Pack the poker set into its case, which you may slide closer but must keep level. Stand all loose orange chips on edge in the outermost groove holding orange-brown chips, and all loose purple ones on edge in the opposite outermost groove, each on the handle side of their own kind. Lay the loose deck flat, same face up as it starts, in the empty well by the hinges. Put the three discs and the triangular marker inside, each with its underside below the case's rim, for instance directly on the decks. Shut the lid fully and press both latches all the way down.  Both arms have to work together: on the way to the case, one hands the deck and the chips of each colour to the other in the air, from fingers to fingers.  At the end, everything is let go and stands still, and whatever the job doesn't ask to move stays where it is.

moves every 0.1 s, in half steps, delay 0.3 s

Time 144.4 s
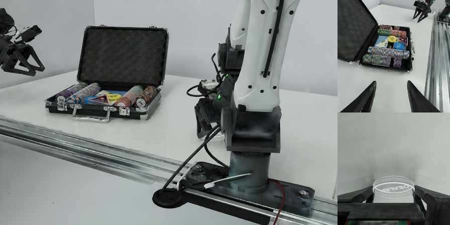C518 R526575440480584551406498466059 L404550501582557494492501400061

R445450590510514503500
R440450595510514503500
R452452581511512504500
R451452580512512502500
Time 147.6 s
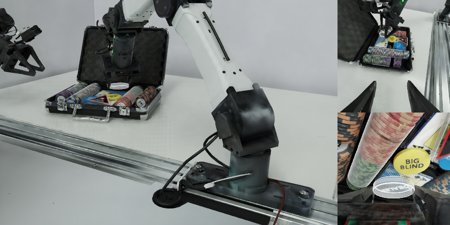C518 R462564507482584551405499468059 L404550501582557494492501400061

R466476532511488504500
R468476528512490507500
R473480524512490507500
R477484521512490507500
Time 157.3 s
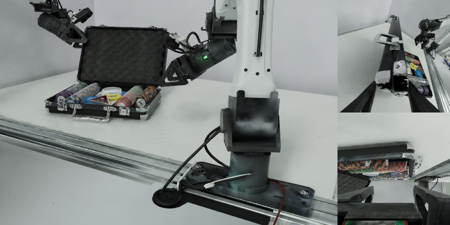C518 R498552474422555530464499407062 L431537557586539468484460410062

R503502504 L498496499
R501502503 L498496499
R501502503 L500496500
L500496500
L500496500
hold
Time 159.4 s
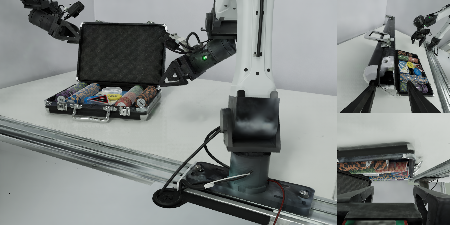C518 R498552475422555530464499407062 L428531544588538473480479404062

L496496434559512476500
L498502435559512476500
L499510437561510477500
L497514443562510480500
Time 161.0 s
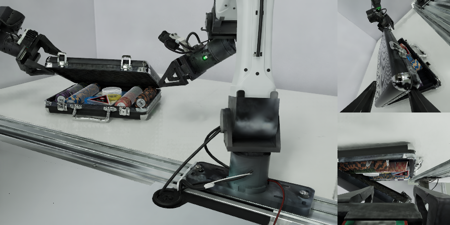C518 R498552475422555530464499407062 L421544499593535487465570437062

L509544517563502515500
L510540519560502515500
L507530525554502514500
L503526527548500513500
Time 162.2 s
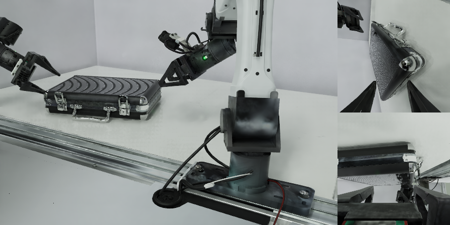C518 R498552475422555530464499407062 L416556496585552502449584483062

L497474510
L497488510
L500492512
L503488515
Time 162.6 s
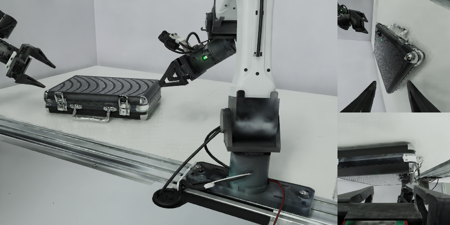C518 R498552475422555530464499407062 L414551496586551502450585485062

L505484519506498501500
L507484520507496499500
L505486519504496500500
L503494515
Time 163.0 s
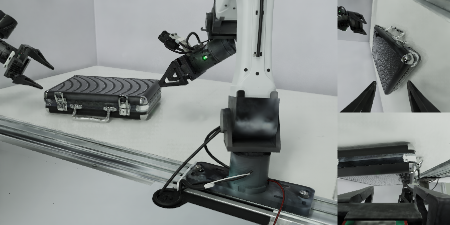C518 R498552475422555530464499407062 L413552495585553499447584484062

L502498513
L502498508
L501498507
L502498505
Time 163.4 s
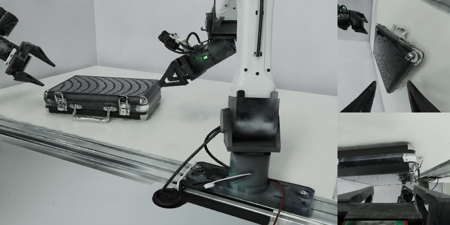C518 R498552475422555530464499407062 L413550496585553500447584484062

L500498504
hold
hold
hold
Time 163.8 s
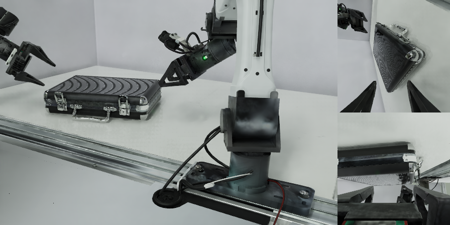C518 R498552475422555530464499407062 L413550497585553501447584484062

R494500499500500496495 L502498497497496501495
R488500498502498492495 L506498494494492503495
R472500496504498481490 L512498484486482508490
R457498492503494474490 L516498475474474513490
R445494488504494468490 L517502470468464516490
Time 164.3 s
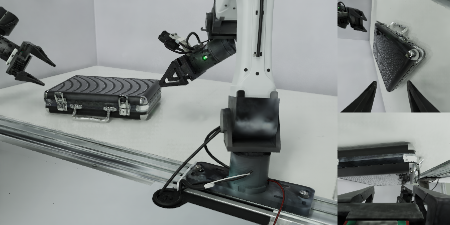C518 R498552475422555530463499407059 L413550498584554502447583484059

R446488486503496465490 L513508477460454521490
R453488485503498463490 L508516482457448524490
R458484485504500461490 L506518485457444524490
R459482484505500462490 L505516487459444525490
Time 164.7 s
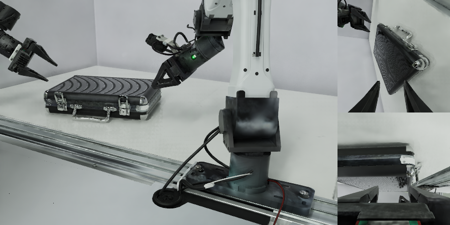C518 R491554474427563528468505405045 L417548493583556504446581477046

R460484482504502461490 L505516487461444524490
R462486481504502461490 L505514487461444524490
R463484484504502461490 L505512487462444522490
R466488483504502461490 L504512484462444522490
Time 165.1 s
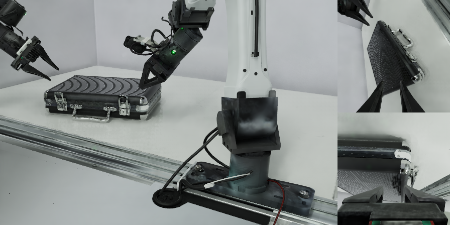C518 R483554473438574526474512404030 L420548488575565508445570454031

R467498481502504460490 L503512483464446523490
R476518482497504464491 L502512480465448522491
R485534482495506468493 L503510479465448522492
R502542485493506475495 L502510476465450522494
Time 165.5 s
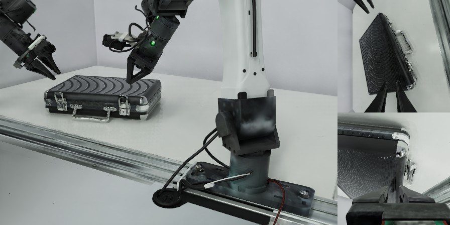C518 R474550472450582528480521404016 L423549485565575512450555433017

R511538488495508484495 L502512476467452523495
R511522492496506491500 L495512484474462518500
R507516492497504494500 L492518486480468516500
R505514491496504495500 L489520487483472514500
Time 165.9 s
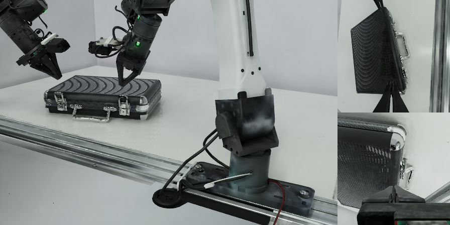C518 R471553471462588528483523404000 L426549481554583511462536415000

R505514491496504495500 L493522484485476515500
R505514491496504495500 L493518487490482510500
R505514491497504496500 L493518492493486508500
R503512490 L491520495495492504500
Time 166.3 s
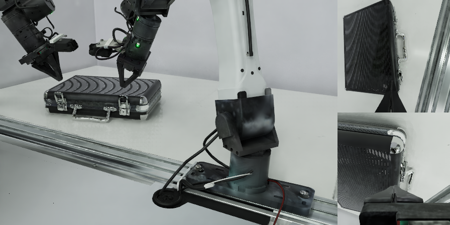C518 R471553471462588528483523404000 L426550479549587511471527408000

R503512490 L491522495497494505500
R501510489 L491522495499496506500
R501506494 L491522495499496506500
R500502496 L489520496499496506500
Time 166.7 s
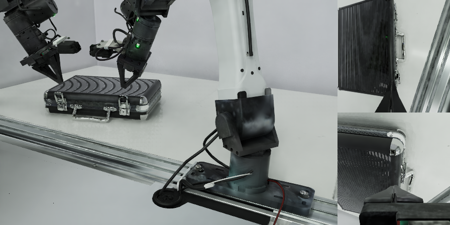C518 R471554471464589528481523404000 L427551479547588510476524406000

L489518496
L489516496
R499496502 L489516496
R499494502 L490516497
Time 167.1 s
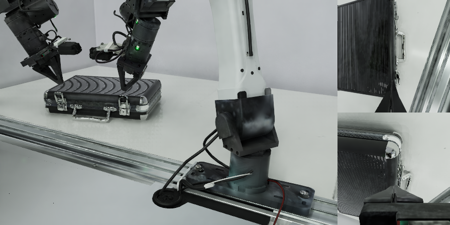C518 R472556469465590527481522404000 L427552479546588510476523406000

R499494502 L489516499
R499494502 L491514500
R499494502 L495508502
R499496502
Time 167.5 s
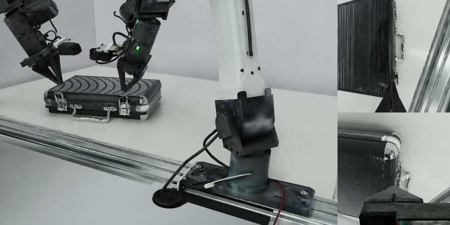C518 R472556469465590527481522404000 L426553478545589510477522405000

R499496502
R499496502
R499496502
R499496502
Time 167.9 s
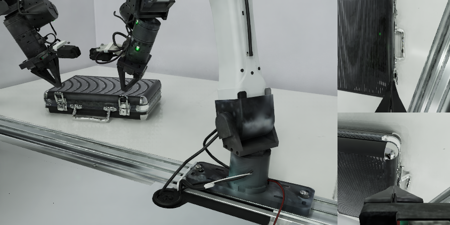C518 R472556469465589527481522404000 L426554478544589510477522405000

R499496502
R499496502
R499496502
R500496500
R499496502
R499496502
R500496500
R500496500
R500496500
R500496500
R498500503 L503502499499502497500
R497502505 L505506498
R497510505502500501500 L505512498
R495516504 L506514497500502496500
R497522505504500500500 L505516498
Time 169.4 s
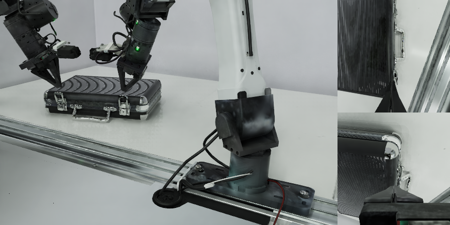C518 R472556469465589527481522404000 L426555478544589510477522405000

R500530504 L504516500504500497500
R501532503508502498500 L506512501509500496500
R499528506514504496500 L506510501515502494500
R499526502520504493500 L502510497520504493500
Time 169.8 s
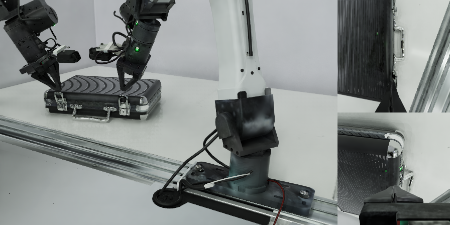C518 R471557470464588529481524405000 L425558478545589510477522405000

R497516501526504494500 L501508494525504493500
R498506499530506496500 L501504494525506491500
R502502497530506496500 L502502492526506490500
R501502498531508494500 L500502491526504490500
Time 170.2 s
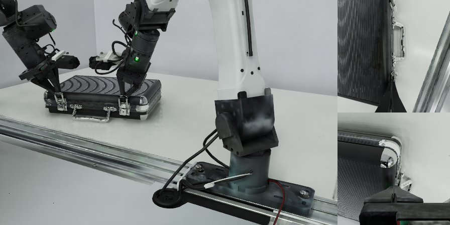C518 R471561470465588533482529406000 L425560478545588515476529407000

R500502500531508494500 L500502491526506490500
R500504500532510495500 L500504491525504489500
R501506503531510497500 L503506495525502489500
R503506504531510497500 L505506496525502489500
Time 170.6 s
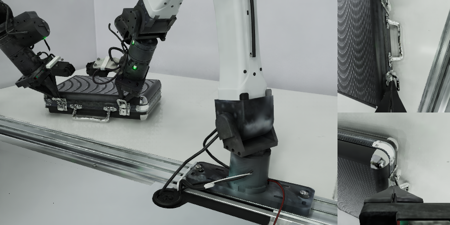C518 R471562467467584544483540410000 L424562475549584524471541414000

R501504507531510497500 L506506497524504486500
R502502513533510498500 L509504500525504484500
R502500517536510497500 L511502504525504484500
R503500523538510498500 L515502506528506483500
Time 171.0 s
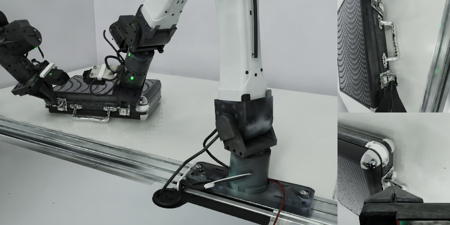C518 R471565464470578555484553417000 L424565473553579531467553422000

R502502524539510496500 L516500509528506483500
R504508525537508495500 L515500511528508483500
R504516525534508492500 L514498512528508483500
R508528523528508491500 L515498513525508484500
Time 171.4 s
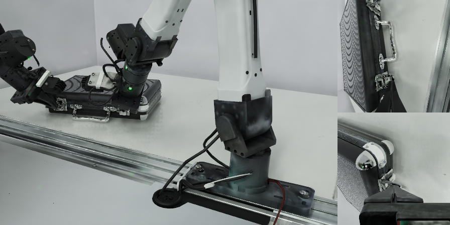C518 R471566464472571565483563424000 L424567473557574536467561428000

R509530521525508489500 L515498513524508486500
R513532519518506489500 L515496513520506488500
R515532515510506490500 L514494512515504490500
R515530513508506491500 L512492511510502490500
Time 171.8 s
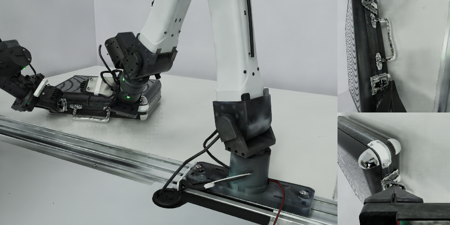C518 R470566467473561575483573434000 L424570475562567541466570437000

R523536513503508490500 L508494514508500493500
R525540512500508488500 L505498516506498497500
R524544511497508489500 L501500519505496498500
R524544511495508488500 L500498516504496500500
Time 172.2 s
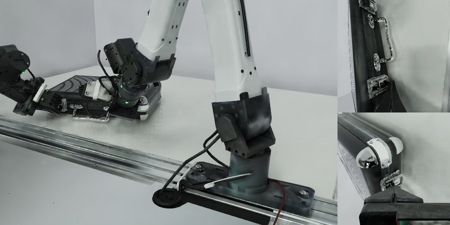C518 R469567468473556578484577439000 L424572476565563543466574442000

R525544509494508490500 L500498512
R525544509494508490500 L502496508
R525544509494508490500 L502496508
R525544509494508490500 L503496506
